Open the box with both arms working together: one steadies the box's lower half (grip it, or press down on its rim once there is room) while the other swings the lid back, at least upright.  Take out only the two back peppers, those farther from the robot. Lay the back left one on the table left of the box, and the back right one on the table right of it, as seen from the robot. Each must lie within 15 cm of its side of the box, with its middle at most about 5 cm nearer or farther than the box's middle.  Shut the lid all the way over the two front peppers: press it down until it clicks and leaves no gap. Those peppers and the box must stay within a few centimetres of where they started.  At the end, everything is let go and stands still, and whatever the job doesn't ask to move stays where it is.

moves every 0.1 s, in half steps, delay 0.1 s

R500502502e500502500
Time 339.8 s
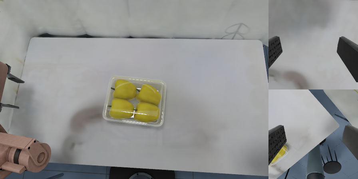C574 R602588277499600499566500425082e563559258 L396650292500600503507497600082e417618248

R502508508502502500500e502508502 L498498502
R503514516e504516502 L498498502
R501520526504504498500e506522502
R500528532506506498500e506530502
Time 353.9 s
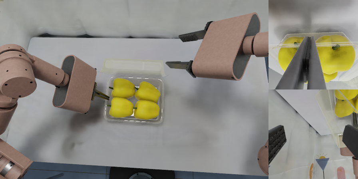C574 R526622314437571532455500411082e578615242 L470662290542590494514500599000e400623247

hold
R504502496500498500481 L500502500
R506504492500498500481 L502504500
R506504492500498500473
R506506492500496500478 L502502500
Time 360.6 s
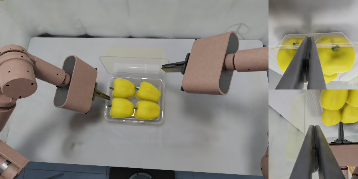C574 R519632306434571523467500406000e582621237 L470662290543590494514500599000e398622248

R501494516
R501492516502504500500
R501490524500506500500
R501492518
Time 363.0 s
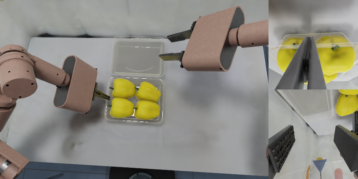C574 R520624318435571528461500408065e581612244 L470662290543590494514500599000e398622248

R502494502502500500508
R500496500
R500496500
R500496500
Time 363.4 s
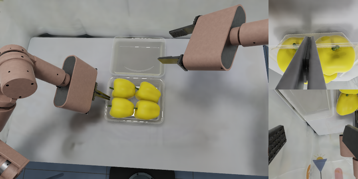C574 R520623319435571528460500408082e582612245 L470662290543590494514500599000e398622248

R500496500
R500496500
R500496500
hold
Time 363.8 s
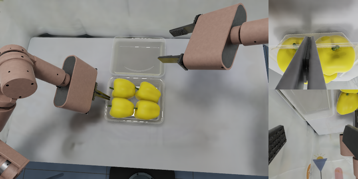C574 R520622319436571528460500408082e582611245 L470662290543590494514500599000e398622249

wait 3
L498474500
L496448500
L515442511503494512540
L533448520503486522540
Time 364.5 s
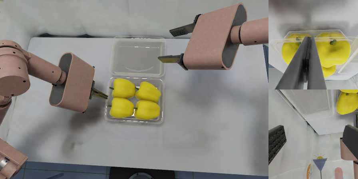C574 R520622319436571528460500408082e582611245 L469656291538592495511501599021e401618252

L545448522503484522540
L545446522503484522540
L529466510503494512526
L512486503502502502508
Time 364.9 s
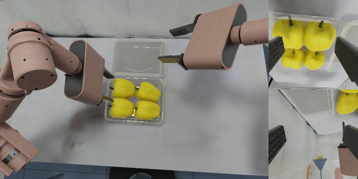C574 R520622319436571528460500408082e582611245 L478646295526597500501500600080e412608258

hold
hold
hold
R487518483496494492500e492496502
R461560438486484473500e474490501
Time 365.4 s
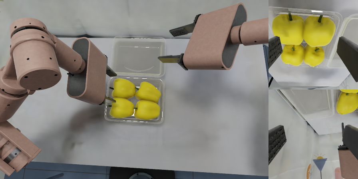C574 R520623318436572527461500408082e581611245 L478646295526597500501500600081e414607259

R446596395479476451500e454484499
R459604380481472439500e444480497
R484584397487476441500e450482497
R498550434494484460500e466486498
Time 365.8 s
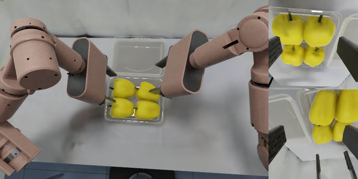C574 R513644295468595506478499402082e573608245 L478646295526597500501500600081e414607259

R499516476499494484500e486494499
R500504496
R500500500
hold
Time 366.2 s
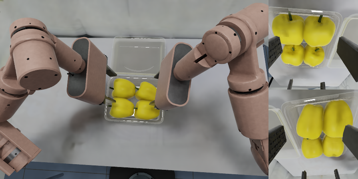C574 R512646292475597505480500402082e570607245 L478646295526597500501500600081e414607259

hold
R492508506 L506508506500498500500
R485514513500498500500 L515516511
R486510509 L512512507
R486510509500498500495 L514510507500496500500
R485514513500496500495e507486510 L517514511
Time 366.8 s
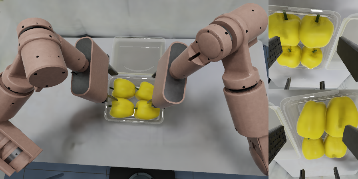C574 R510648294475597505481500402081e569606245 L480649297525597500500500600081e415607259

R488510509e511486511 L513512509
R491510511500498500495 L513512509500498500495
R485514513500498500495 L517514511500496500495
R487512511 L514510507
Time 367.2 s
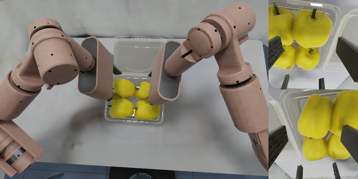C574 R507651296475597504483500401076e569603246 L483652299525597500497500600077e417606259

R486512509 L512512507
R485518511e504488508 L515518509
R490512507e511488509 L510512505500498500500
R498512502 L504514502
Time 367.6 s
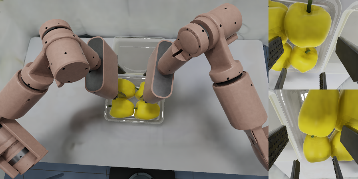C574 R504654298475597504484500401075e568602247 L486655301525597501496500600077e418606258

R498520502 L504520502
R498524500 L504524500
R498524498 L502524500
R498520500 L502520500
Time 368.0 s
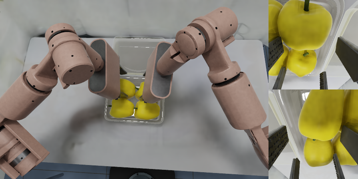C574 R504658299475597504483500401075e569602247 L487658301526597501496500600077e419607258

R498518500e510498503 L502518500
R498512500e512496505 L500516498
R500508500 L500508498
R500502500500498500495 L500504498500500500495e492496504
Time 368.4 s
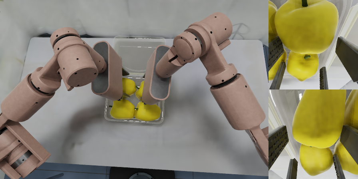C574 R503661298475597504484500401075e570603247 L488661301526596501496500600077e419608257

R500500500500498500495 L500502500500500500495e492494506
R500500500500500500493 L498502500500500500493
R500500500500500500493 L498502500500500500493
R500500500500500500493 L498502500500500500493
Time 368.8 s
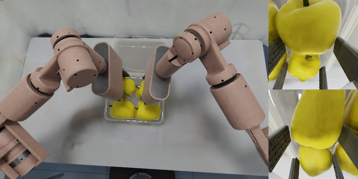C574 R503661298475597504484500401068e570603247 L488661301527596501496500600070e418608257

R500500500500500500493 L498500500500500502493
R500500500500500500493 L498500500500500502493
R500500500500500500493 L500502500500500500495
R500500500500500500493 L500502500500500500495
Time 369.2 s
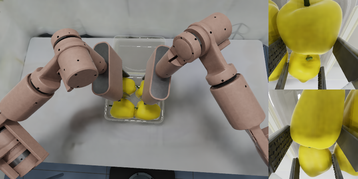C574 R503661298475597504484500401063e570603247 L488661301526596501496500600068e418608257

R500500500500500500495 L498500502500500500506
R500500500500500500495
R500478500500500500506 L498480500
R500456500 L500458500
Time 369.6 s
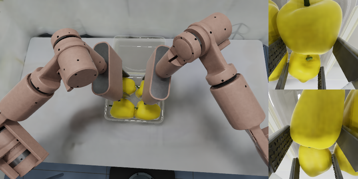C574 R504660298475597504484500401063e570601248 L487660300526597500496500600068e418606258

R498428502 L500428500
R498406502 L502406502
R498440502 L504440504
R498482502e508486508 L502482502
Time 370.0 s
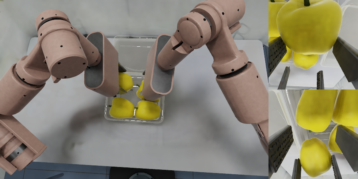C574 R504646299475597504484500401061e569596250 L487647301525597501496500600068e419601261

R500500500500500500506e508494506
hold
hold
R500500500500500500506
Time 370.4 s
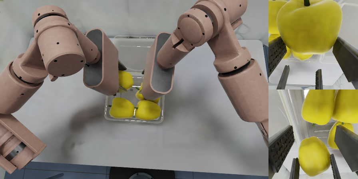C574 R503645298475597504484500401058e570594251 L487646301526597501496500600068e419600261

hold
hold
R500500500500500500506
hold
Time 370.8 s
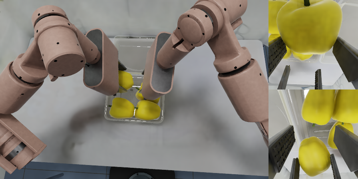C574 R503645298475597504484500401054e570594251 L487646301526597501496500600068e419600261

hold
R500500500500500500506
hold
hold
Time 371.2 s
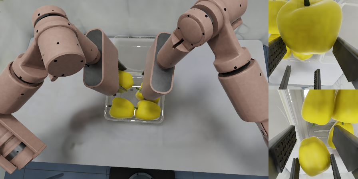C574 R503645298475597504484500401051e570594251 L487646301526597501496500600068e419600261

R500500500500500500506
hold
hold
R500500500500500500506
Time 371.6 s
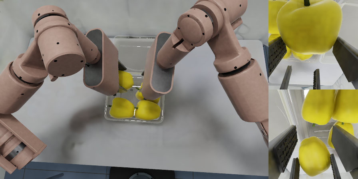C574 R503645298475597504484500401049e570594251 L487646301526597501496500600068e419600261

hold
hold
R500500500500500500506
hold
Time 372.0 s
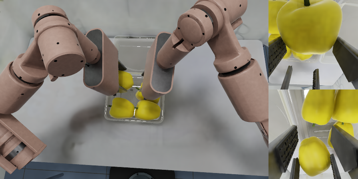C574 R503645298475597504484500401045e570594251 L487646301526597501496500600068e419600261

hold
R500500500500500500506
hold
hold
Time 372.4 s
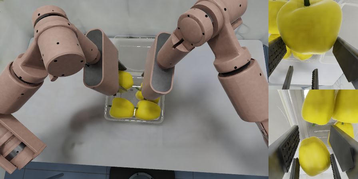C574 R503645298475597504484500401042e570594251 L487646301526597501496500600068e419600261

R500500500500500500506
hold
hold
R500500500500500500507
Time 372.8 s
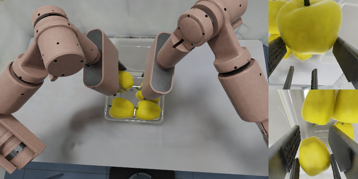C574 R503645298475597504484500401039e570594251 L487646301526597501496500600068e419600261

hold
hold
hold
R500506500506502496518
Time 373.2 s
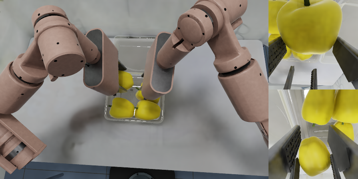C574 R503645298475597504484500401038e570594251 L487646301526597501496500600068e419600261

R500512500513504489518
R500516500515504487526
R498516498513504487521
R498518498508502494506
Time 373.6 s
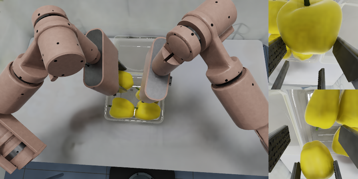C574 R504648299484598514481511403075e569596250 L487646301526597501496500600068e419600261

R498520498e510506499
R500522498e512504501
R502522500
R500522500
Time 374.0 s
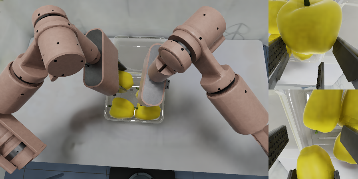C574 R503652299484597516481513403075e570598249 L487646301526597501496500600068e419600261

R500522500
R500514500
R502512500
R500514500
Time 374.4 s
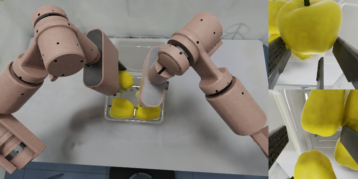C574 R503655299484597516481513403075e570599248 L487646301526597501496500600068e419600261

R500514500
R500512500
R500512500
R502512500
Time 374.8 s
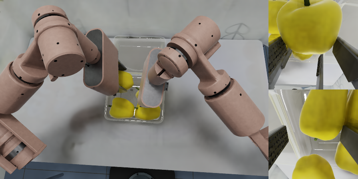C574 R503657299484597516481512403075e570600248 L487646301526597501496500600068e419600261

R502508504
R500504508e506490506
R500500506e506488508
R502500506
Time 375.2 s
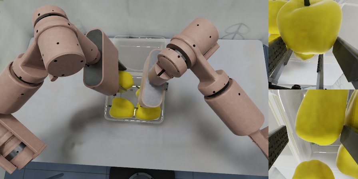C574 R503659299484598515481512403075e571600248 L487646301526597501496500600068e419600261

R502500506
R500500508
R500500506
R500502502
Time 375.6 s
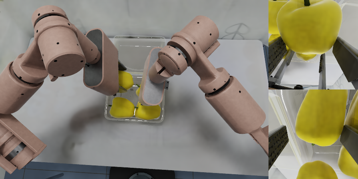C574 R504660301484598515481512403075e571599249 L487646301526597501496500600068e419600261

R500504498
R500504496
R500504498
R500504498
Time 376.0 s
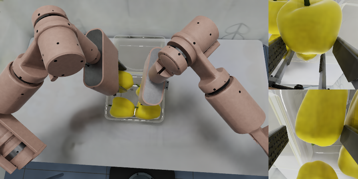C574 R504660300484598515481512403075e571600249 L487646301526597501496500600068e419600261

hold
R500504498
R500504498
R500506498
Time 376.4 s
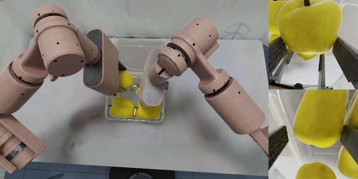C574 R504661300484598515481512403075e572600249 L487646301526597501496500600068e419600261

R500506500e506496504
R500504500e506494504
R500502500
hold
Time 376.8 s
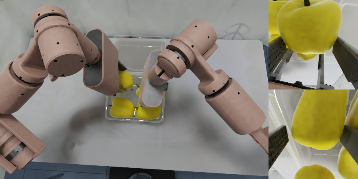C574 R503662300484598516481512403075e572600249 L487646301526597501496500600068e419600261

R500502500500500500495
R500502500500500500495
R500500500500500500493
R500500500500500500493
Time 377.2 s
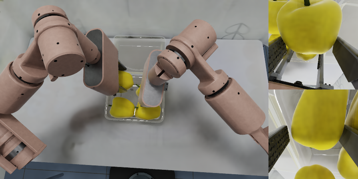C574 R503662300484597516481513403069e572600249 L487646301526597501496500600068e419600261

R500500500500500500493
R500500500500500500493
R500500500500500500493
R500500500500500500493
